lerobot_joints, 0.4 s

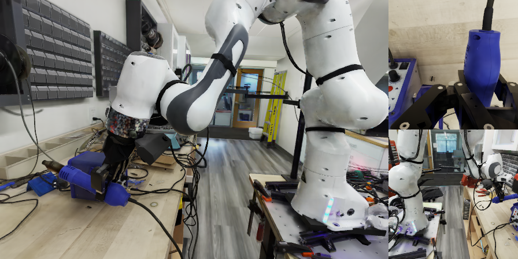R joints 2 18 10 -128 -31 163 45, 603 139 117, 33 -4 -94, 11 99 0, 38. Camera 374 566 377, 4 -98 -20, -100 -5 5
{"j1.pos": 2.2, "j2.pos": 18.2, "j3.pos": 9.9, "j4.pos": -127.8, "j5.pos": -31.0, "j6.pos": 163.1, "j7.pos": 45.3, "grip.pos": 44}

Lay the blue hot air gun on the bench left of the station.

{"j1.pos": 0.3, "j2.pos": 26.7, "j3.pos": 17.9, "j4.pos": -114.2, "j5.pos": -18.5, "j6.pos": 145.4, "j7.pos": 36.0, "grip.pos": 0}
